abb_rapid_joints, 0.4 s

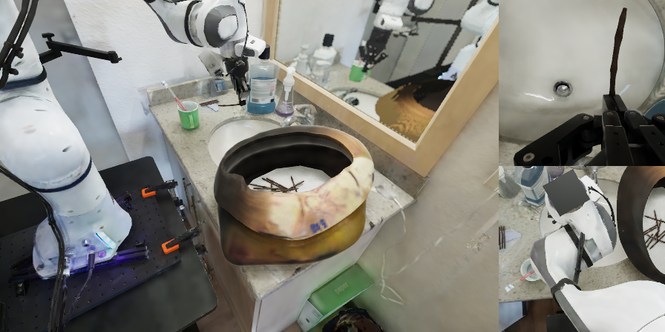R joints 12 3 6 -134 -7 145 32, 522 164 136, 15 -1 -99, 16 99 1, 4. Camera 128 -498 565, 40 60 -69, 85 -52 3
MoveAbsJ [12.1,3.4,6.1,-133.8,-7.4,144.7,31.6], vmax, fine, tool0;
g_MoveTo 3.8;

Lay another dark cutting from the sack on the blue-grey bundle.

MoveAbsJ [16.3,10.2,7.8,-128.3,-12.2,146.3,40.2], vmax, fine, tool0;
g_MoveTo 0.4;
